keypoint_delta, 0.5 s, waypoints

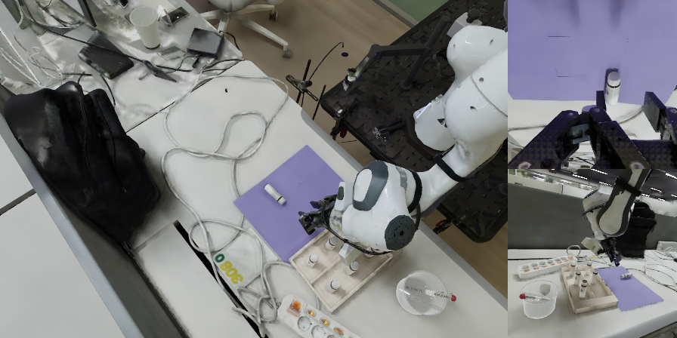R 158 926 326, -35 83 42, -76 1 -66, 43. Camera 1041, 1 90 44, 100 -1 0

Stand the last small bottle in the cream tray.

R385505623530529451540528453
